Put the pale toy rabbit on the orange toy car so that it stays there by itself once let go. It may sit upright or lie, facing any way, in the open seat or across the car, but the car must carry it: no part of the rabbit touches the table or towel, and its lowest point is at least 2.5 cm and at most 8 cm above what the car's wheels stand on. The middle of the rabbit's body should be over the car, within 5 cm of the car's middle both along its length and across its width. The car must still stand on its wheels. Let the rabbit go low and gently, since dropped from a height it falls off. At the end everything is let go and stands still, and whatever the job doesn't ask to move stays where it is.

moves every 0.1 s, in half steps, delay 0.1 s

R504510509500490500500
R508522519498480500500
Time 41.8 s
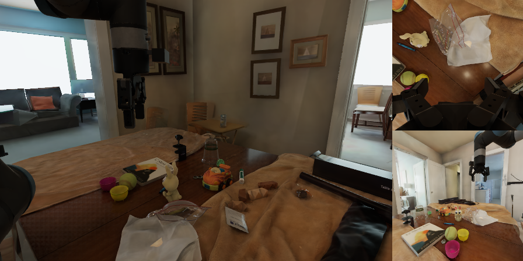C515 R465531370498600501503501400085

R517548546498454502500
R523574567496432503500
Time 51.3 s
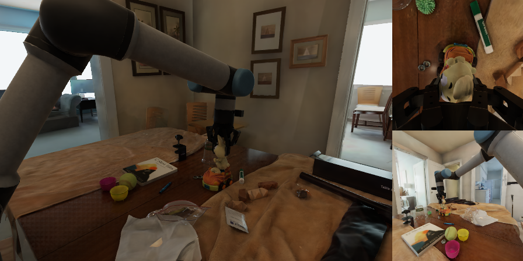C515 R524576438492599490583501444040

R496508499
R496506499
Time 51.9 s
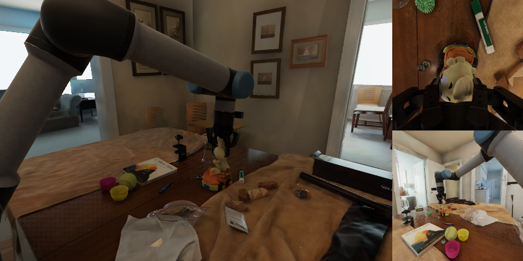C515 R523577438492599490583501444040

hold
hold
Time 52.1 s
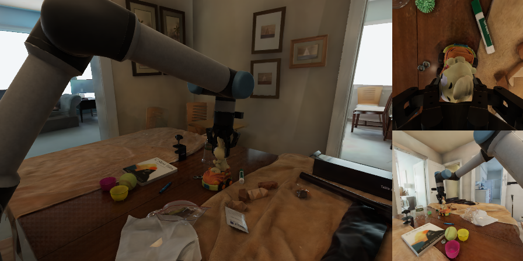C515 R523577438492599490583501444040

hold
R500500500500500500535
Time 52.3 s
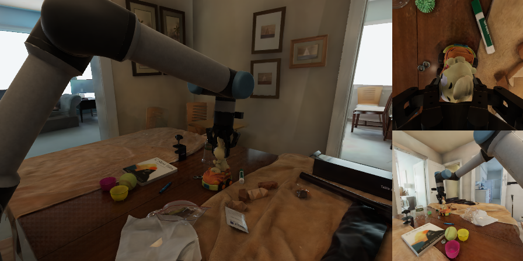C515 R523577438492599490583501444040

R500498500500500500535
R500498500500500500535
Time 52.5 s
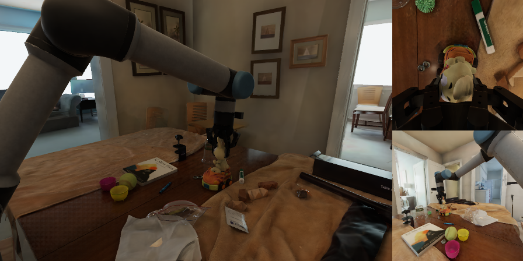C515 R523577438492599490583501444040

R500498500500500500535
R500498500500500500535
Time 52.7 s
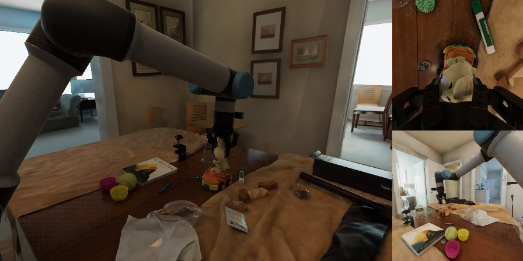C515 R523577438491599490583502444054

R500498500500500500521
R500498500500500500506
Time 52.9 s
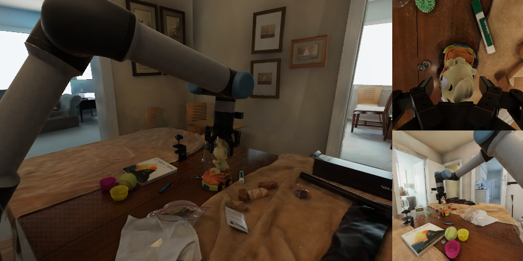C515 R523577438491599490583502444075

hold
hold
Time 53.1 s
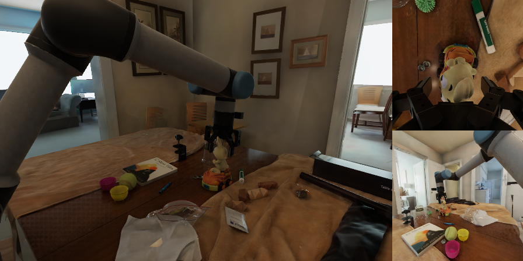C515 R523577438491599490583502444075

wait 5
R500488500500500500505
R500478500500500500505
R500446500500500500508
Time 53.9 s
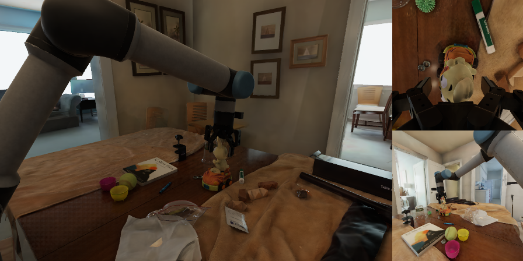C515 R523577438491599490583502444075

R500416500500500498508
R500384500500500498507
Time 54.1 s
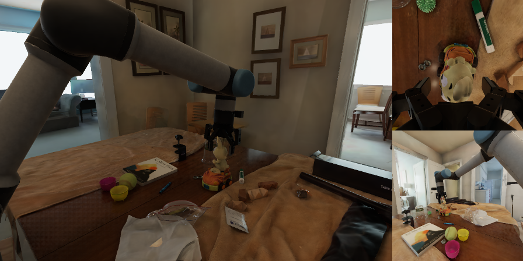C515 R523574438491599490583502444080

R500362500500500498505
R500372500
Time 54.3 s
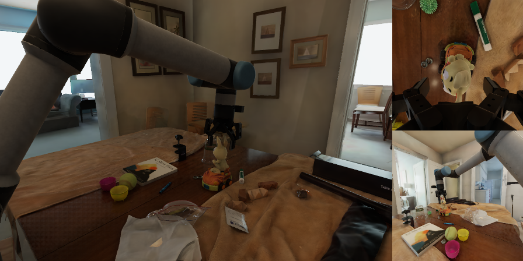C515 R523567438491599490583502444083

R498390500
R498424500
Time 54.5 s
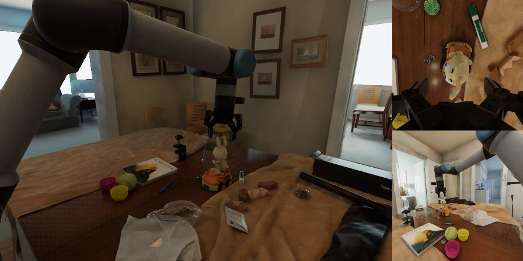C515 R523559438491599489583501444085

R498450500
R498470500
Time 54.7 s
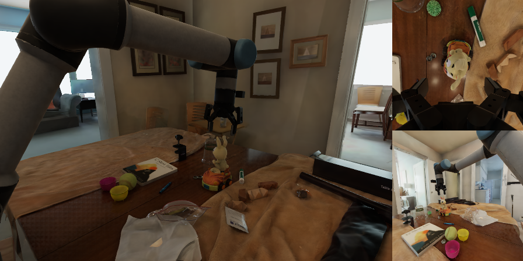C515 R523556438491599489583501444085

R498482500
R498488500
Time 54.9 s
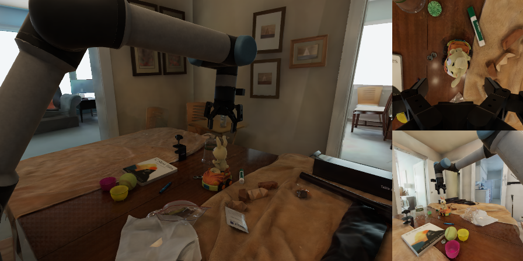C515 R523554438491599489583501444085

R498490500
R498492500
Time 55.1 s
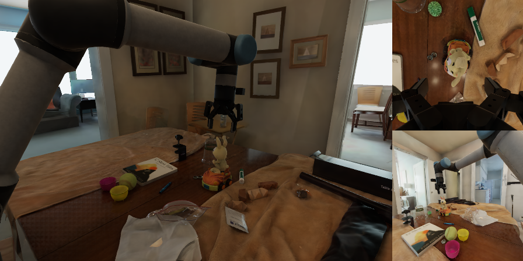C515 R523554438491599489583501444085

R500494500
hold
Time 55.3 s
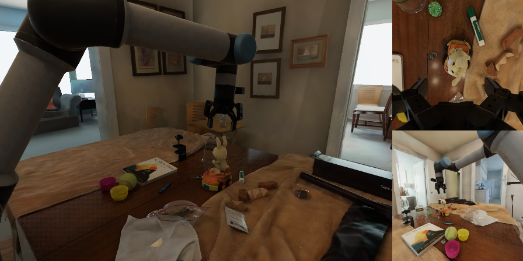C515 R523553438492599489583501444085

hold
hold
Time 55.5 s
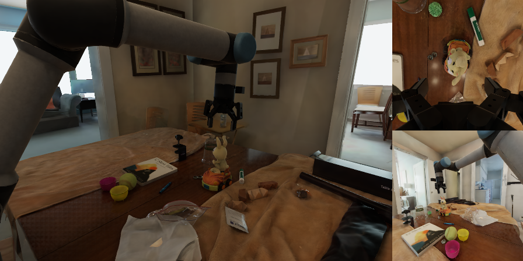C515 R523553438492599490583501444085

hold
hold
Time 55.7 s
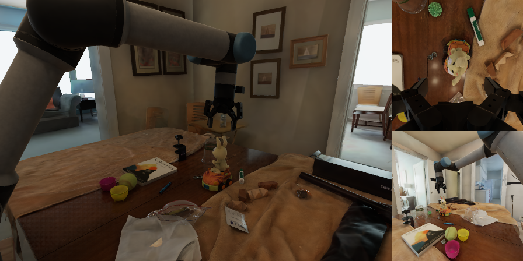C515 R523553438492599490583501444085

hold
hold
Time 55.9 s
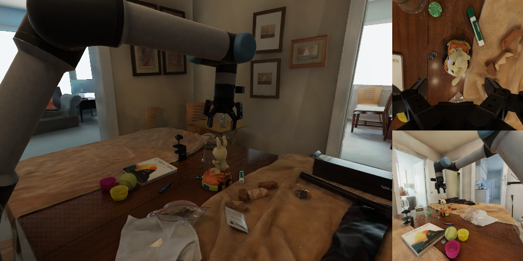C515 R523553438492599490583501444085

hold
hold
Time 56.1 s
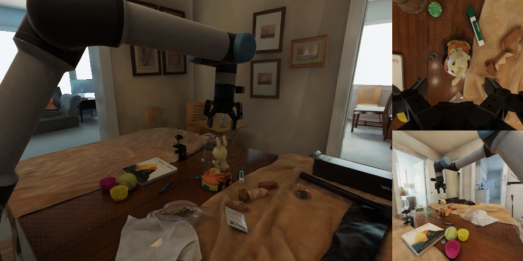C515 R523553438492599490583501444085

hold
hold
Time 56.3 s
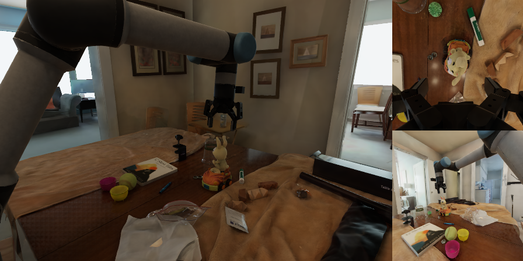C515 R523553438492599490583501444085

hold
hold
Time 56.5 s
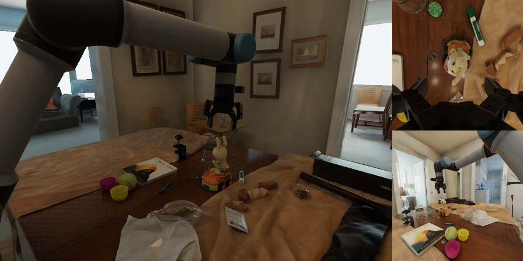C515 R523553438492599490583501444085

hold
hold
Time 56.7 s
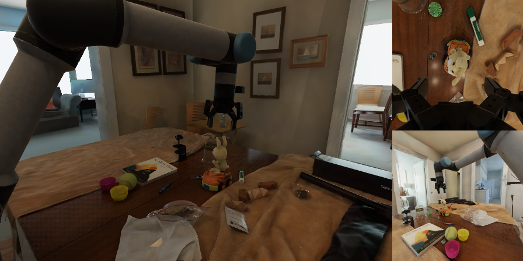C515 R523553438492599490583501444085

done
